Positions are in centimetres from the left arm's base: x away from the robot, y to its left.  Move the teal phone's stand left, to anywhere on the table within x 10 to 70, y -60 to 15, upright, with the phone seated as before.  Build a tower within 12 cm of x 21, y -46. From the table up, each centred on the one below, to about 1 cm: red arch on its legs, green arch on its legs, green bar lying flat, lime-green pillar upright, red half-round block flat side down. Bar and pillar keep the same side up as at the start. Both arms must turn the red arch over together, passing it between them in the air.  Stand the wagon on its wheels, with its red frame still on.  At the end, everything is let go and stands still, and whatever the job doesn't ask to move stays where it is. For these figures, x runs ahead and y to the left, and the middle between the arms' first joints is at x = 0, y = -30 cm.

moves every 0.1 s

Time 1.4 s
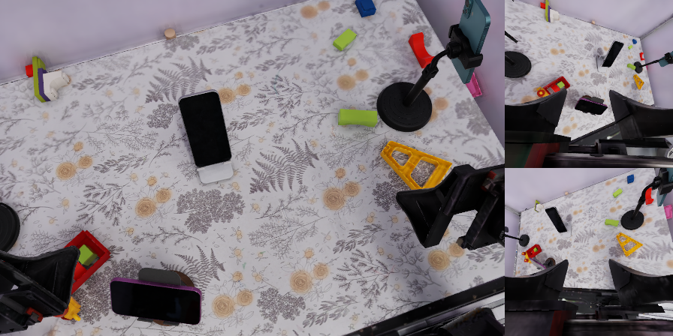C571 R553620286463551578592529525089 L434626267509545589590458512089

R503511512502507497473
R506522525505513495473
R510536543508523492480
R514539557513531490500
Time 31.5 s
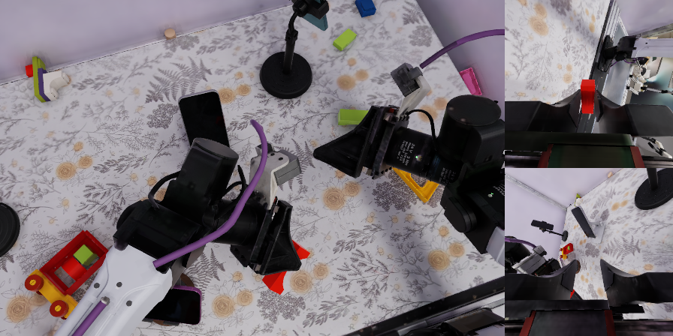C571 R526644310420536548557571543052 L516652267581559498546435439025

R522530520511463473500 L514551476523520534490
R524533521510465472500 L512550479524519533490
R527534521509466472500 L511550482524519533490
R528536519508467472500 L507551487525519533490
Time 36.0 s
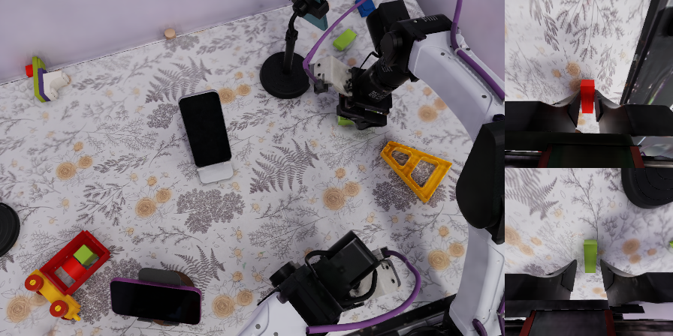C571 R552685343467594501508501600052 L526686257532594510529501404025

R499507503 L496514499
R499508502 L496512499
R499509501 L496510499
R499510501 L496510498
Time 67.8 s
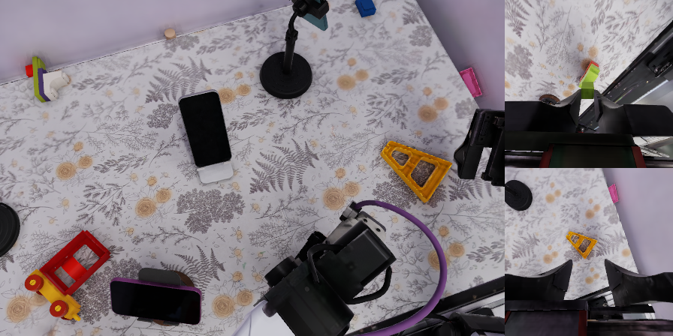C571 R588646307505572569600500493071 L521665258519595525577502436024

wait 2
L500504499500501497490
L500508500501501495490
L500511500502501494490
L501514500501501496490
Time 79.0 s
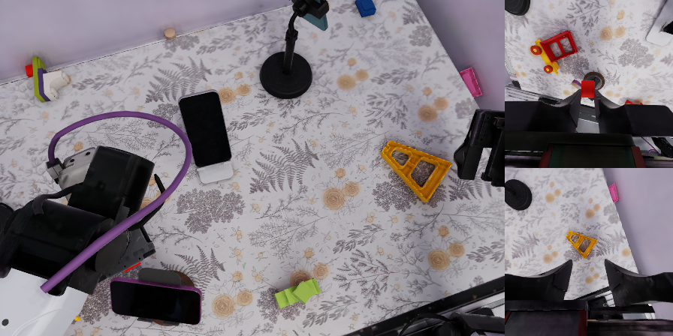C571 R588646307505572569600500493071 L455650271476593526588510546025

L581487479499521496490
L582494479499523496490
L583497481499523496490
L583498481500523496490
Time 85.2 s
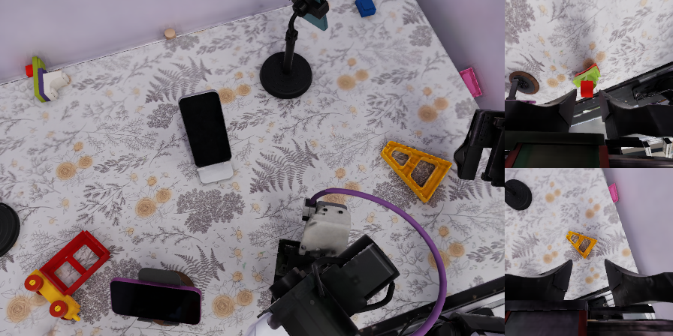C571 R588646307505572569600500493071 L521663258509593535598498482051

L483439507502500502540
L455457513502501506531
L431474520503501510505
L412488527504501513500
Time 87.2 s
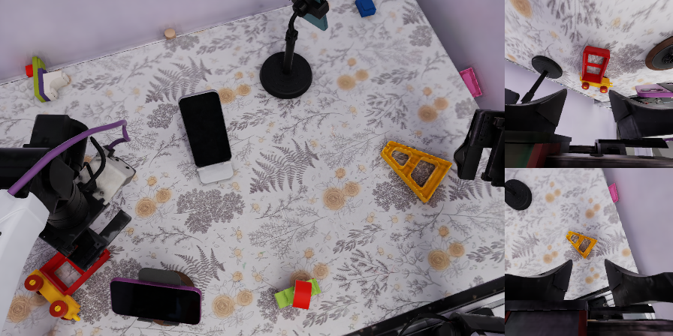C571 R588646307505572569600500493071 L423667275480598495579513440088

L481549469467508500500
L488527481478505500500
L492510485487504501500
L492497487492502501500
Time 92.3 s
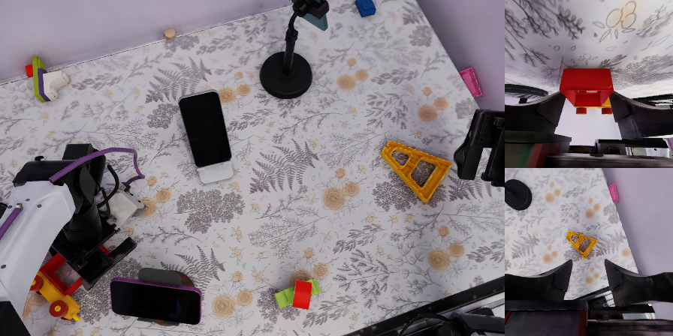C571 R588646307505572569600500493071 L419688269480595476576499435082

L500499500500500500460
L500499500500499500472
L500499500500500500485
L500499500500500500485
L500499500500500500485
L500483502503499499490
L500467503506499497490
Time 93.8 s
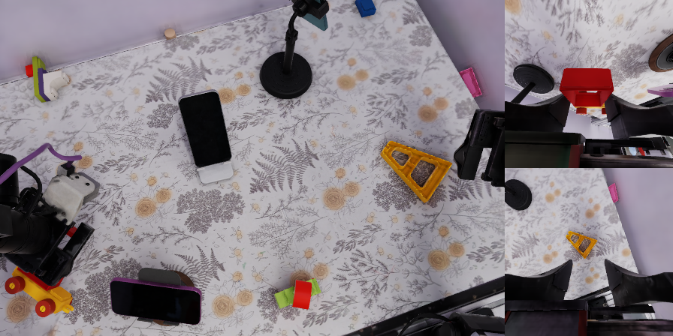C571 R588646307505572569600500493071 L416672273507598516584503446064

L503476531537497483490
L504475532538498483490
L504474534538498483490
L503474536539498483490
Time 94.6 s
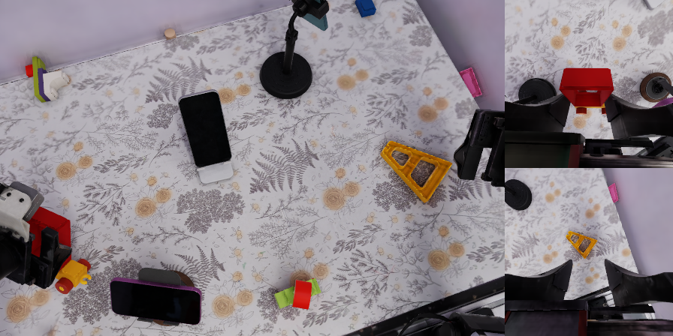C571 R588646307505572569600500493071 L415670280528572563591501459064

L501474537542497484490
L499474537543497485490
L499473536541498487490
L499477532538499489490
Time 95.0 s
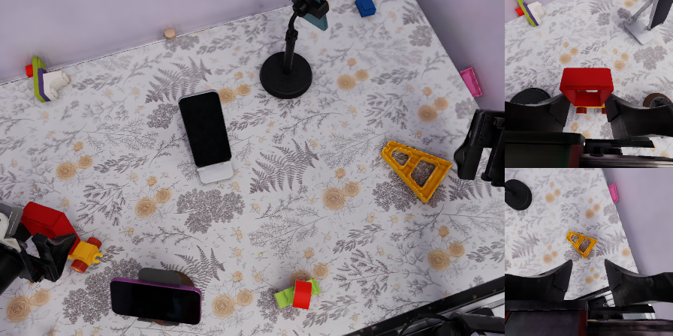C571 R588646307505572569600500493071 L415672286532542585594496466064

L500477526529501493490
L501477517521502497490
L502478511514502499490
L502479508511502501490
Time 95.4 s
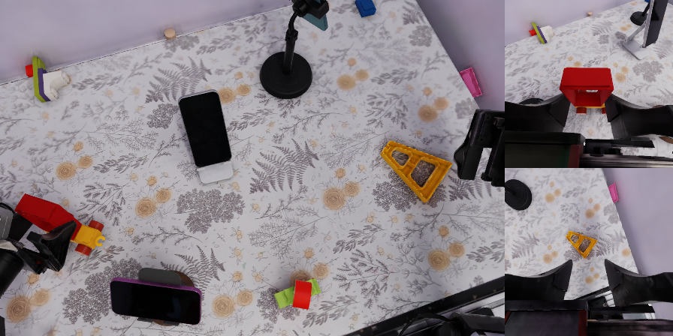C571 R588646307505572569600500493071 L414670290533529590594495467064

L502483506509502501490
L503487504507502501490
L502489504506502501490
L501491503505501501490
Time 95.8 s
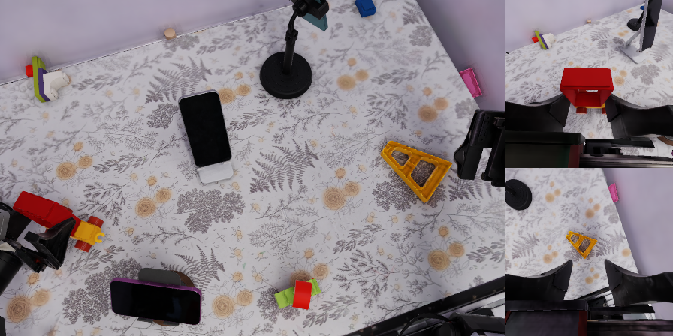C571 R588646307505572569600500493071 L415667291534524591594497466064

L500493503504501501490
L500497502
hold
hold
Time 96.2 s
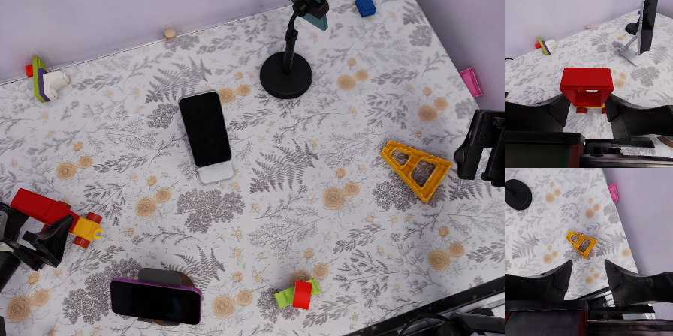C571 R588646307505572569600500493071 L415665292535521592594499465064

L500502499
L500502499
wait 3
L499507500500500501490
L499511501501501501490
L499514501502501501490
L499510502503501501490
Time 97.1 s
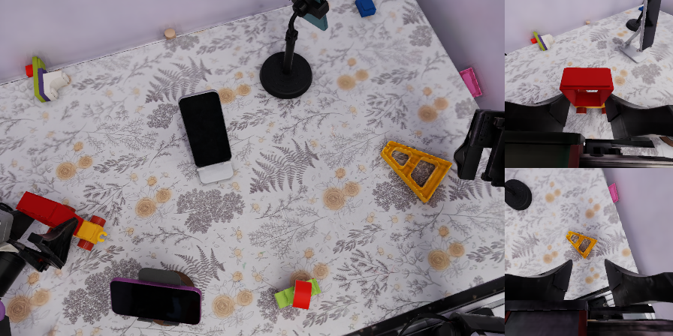C571 R588646307505572569600500493071 L415670291535522591593497465064

L498504502504501502490
L497499503505501503490
L497500503505501502490
L498504502503501502490
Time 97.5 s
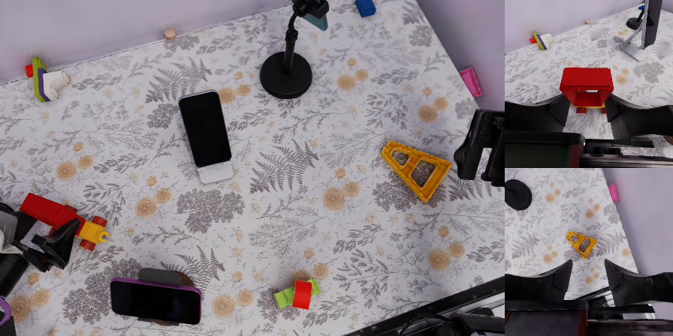C571 R588646307505572569600500493071 L415672292536520591593499464064

L498504501503501502490
L499503500
L499503499
L499503499
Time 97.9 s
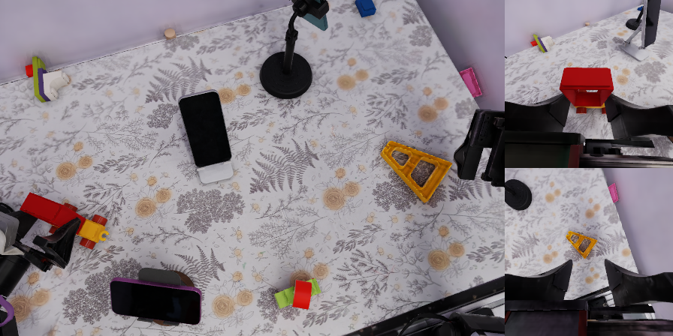C571 R588646307505572569600500493071 L415672292536518591593500463064

L499503499
L499503499
L499503499
L499502499
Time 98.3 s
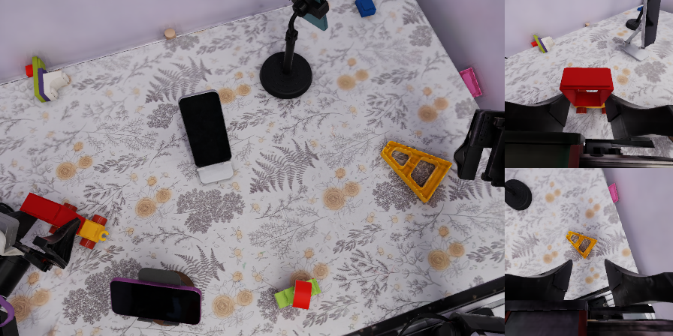C571 R588646307505572569600500493071 L415672292536518591593501463064

L499502499
L499502499
L499502500
L500502500
L500502500
L500502500
L500502500
L500502500
L500502500
L500502500
hold
L500502500
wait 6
L500502500499499499525
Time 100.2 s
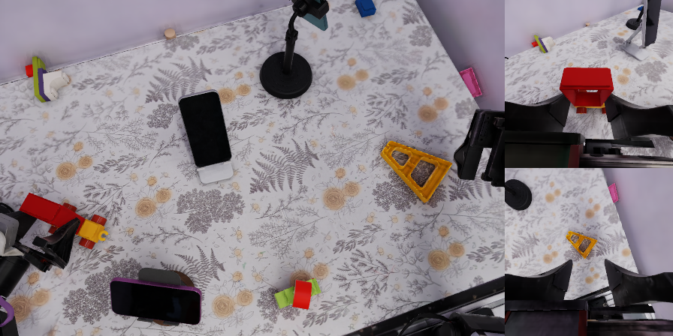C571 R588646307505572569600500493071 L415672292536518591593501463065

L500502500499499499525
L500501500499499499522
L499493502
L498489503504500502500
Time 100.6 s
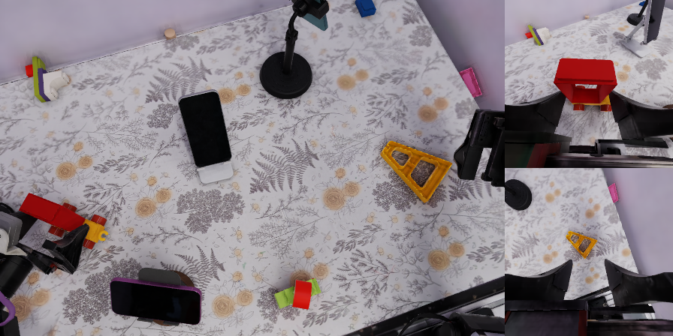C571 R588646307505572569600500493071 L415676291536522591593497463087

L499488503504500502500
L499488503504500502500
L495485492504500502500
L490482481504500502500
L486473468504500502500
L486470459
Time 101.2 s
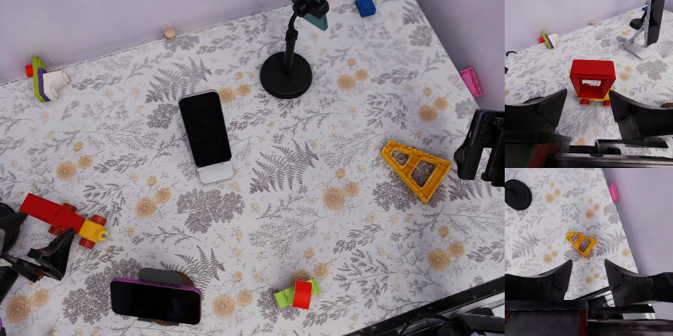C571 R588646307505572569600500493071 L410669286532518593595501468087

L494472462500504499500
L501476467498506498500
L508492478496507496500
L510503486495506495500
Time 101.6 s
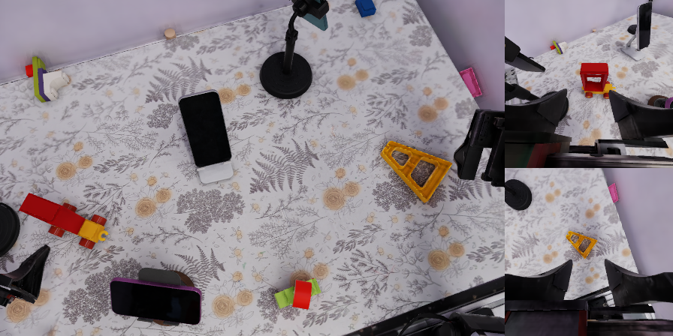C571 R588646307505572569600500493071 L407660278531517594595505468087

L509507493495505495500
L507506496497504496500
L505503497498504497500
L504501498499504498500
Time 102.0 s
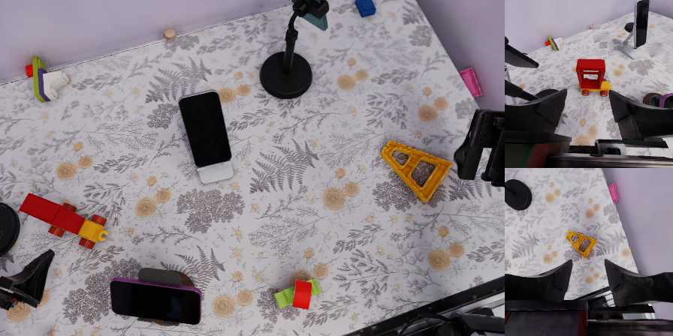C571 R588646307505572569600500493071 L408662277533519592594501466087

L503500499499503498500
hold
L499498501
L499498501
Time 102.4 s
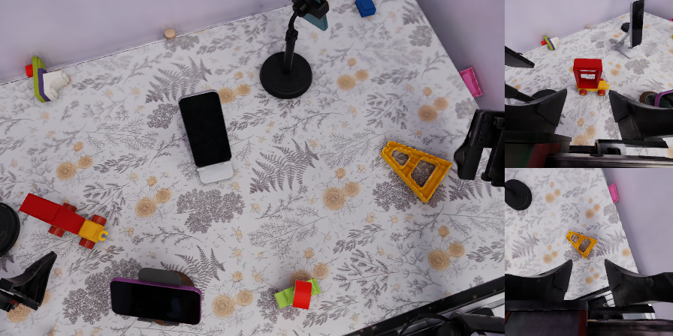C571 R588646307505572569600500493071 L409661277536519591593499464087

hold
hold
hold
hold
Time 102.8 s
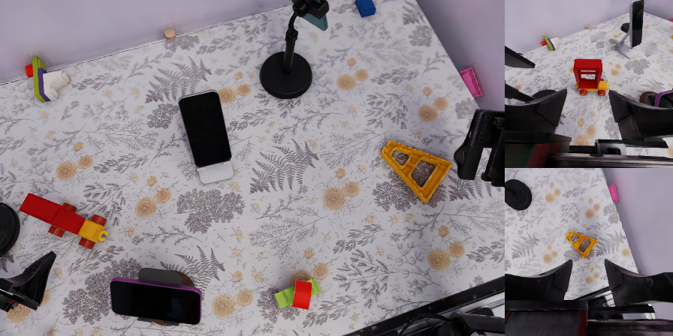C571 R588646307505572569600500493071 L409661277536519591593499464087

hold
hold
hold
hold
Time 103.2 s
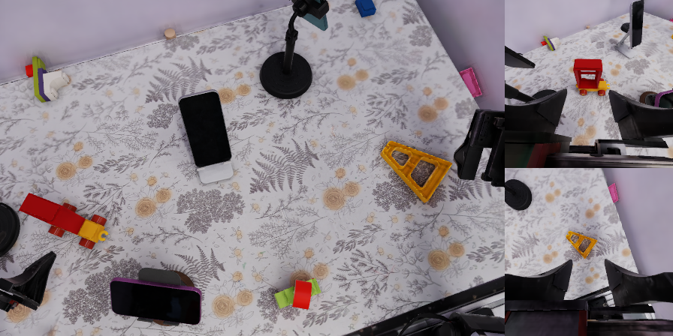C571 R588646307505572569600500493071 L409661277536519591593499464087

hold
hold
hold
hold
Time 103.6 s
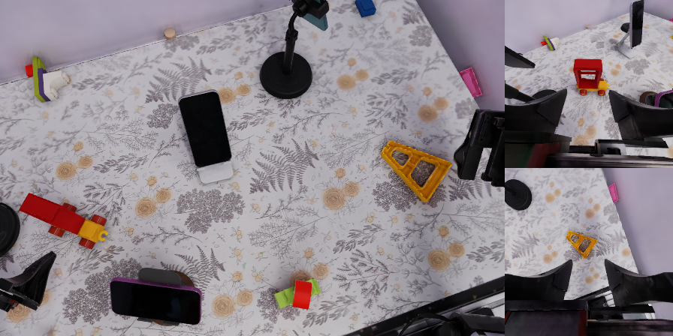C571 R588646307505572569600500493071 L409661277536519591593499464087

done
